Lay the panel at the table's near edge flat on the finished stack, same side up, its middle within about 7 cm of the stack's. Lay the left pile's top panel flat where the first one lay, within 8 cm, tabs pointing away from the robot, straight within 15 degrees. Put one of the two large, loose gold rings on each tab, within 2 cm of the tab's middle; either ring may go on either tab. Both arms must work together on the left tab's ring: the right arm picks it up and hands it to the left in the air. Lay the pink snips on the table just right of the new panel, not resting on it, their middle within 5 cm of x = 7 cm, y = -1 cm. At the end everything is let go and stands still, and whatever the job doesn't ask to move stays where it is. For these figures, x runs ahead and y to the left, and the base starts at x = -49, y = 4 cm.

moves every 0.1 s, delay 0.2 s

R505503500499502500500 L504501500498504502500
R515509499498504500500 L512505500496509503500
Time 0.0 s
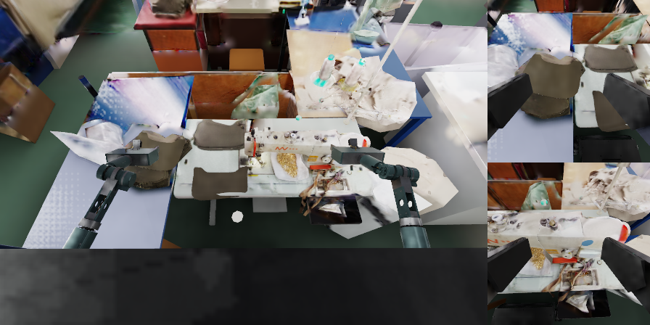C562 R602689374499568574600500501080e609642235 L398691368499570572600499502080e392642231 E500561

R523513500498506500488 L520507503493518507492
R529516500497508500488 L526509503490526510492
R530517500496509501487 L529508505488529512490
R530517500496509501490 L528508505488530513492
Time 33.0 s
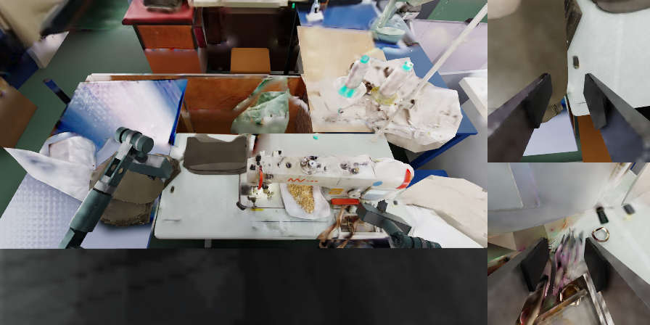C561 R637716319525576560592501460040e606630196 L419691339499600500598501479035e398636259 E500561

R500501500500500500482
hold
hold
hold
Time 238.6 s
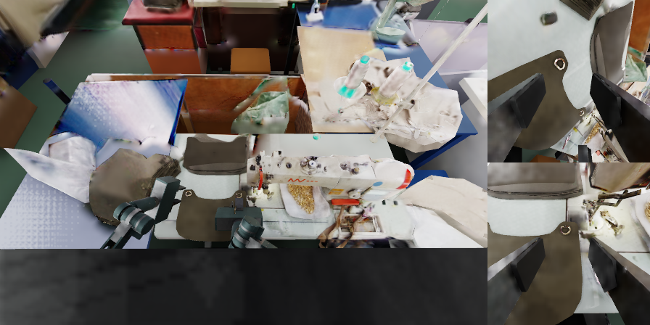C561 R499699316500577564600500500050e576634232 L441697326522584549535447577049e396636210 E500561

hold
hold
hold
hold
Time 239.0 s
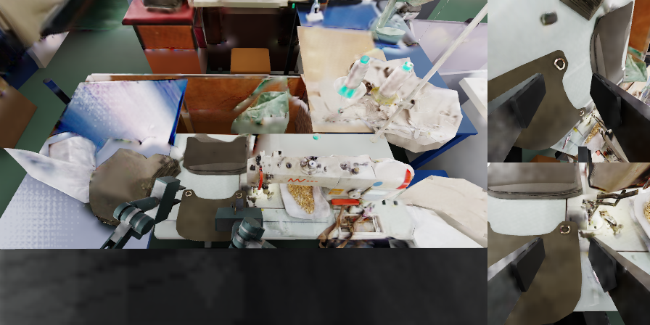C561 R499699316500577564600500500050e577634232 L441697326522584549535447577049e396636210 E500561

hold
hold
hold
hold
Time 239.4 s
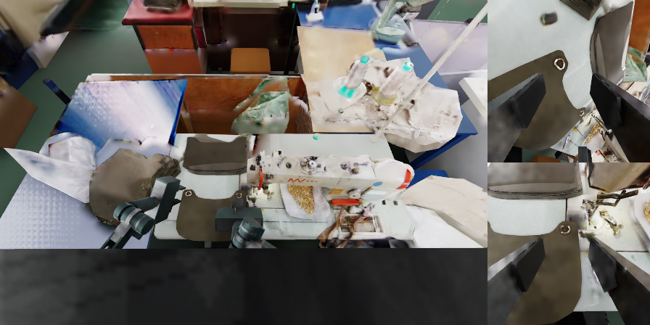C561 R499699316500577564600500500050e577634232 L441697326522584549535447577049e396636210 E500561

hold
hold
hold
hold
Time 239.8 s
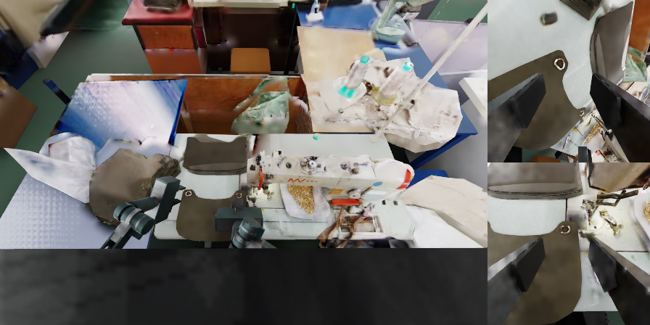C561 R499699316500577564600500500050e577634232 L441697326522584549535447577049e396636210 E500561

done
